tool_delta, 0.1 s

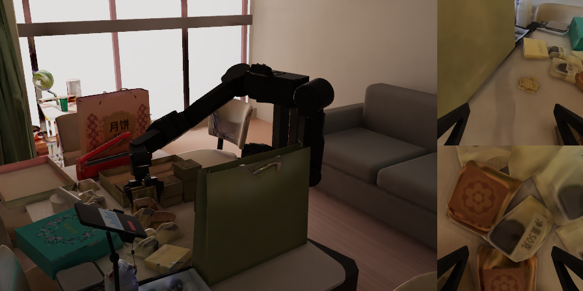R -280 780 1502, 12 95 -29, -92 0 -39, 99. L 87 680 1468, -40 42 -81, -90 0 45, 99. Base. Camera 848, 0 34 94, 100 0 0

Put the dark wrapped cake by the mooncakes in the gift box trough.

R503498502500500499501 L500500500500500500499 B500500500
